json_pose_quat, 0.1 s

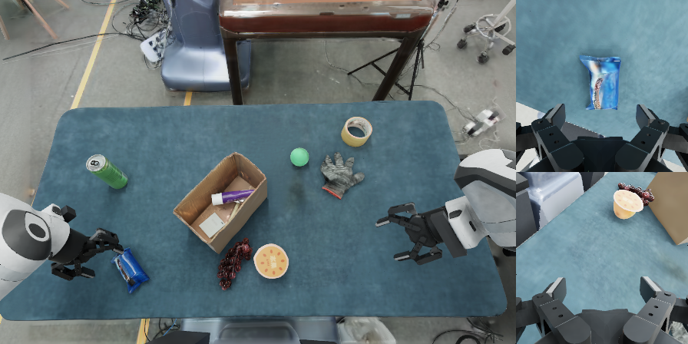R 370 -340 127, -19 68 -71, 82 51 28, 85. L 277 384 103, -17 -31 -93, 67 -73 12, 82. Camera 225 -29 847, 40 4 -91, 6 -100 -2
{"right": {"position": [0.370, -0.340, 0.127], "rotation": [0.253, -0.403, -0.831, -0.289], "gripper": 0.085}, "left": {"position": [0.277, 0.384, 0.103], "rotation": [0.117, 0.920, 0.349, -0.137], "gripper": 0.082}}

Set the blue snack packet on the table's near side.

{"right": {"position": [0.383, -0.402, 0.161], "rotation": [0.199, -0.354, -0.877, -0.258]}, "left": {"position": [0.280, 0.385, 0.095], "rotation": [0.120, 0.920, 0.346, -0.141]}}
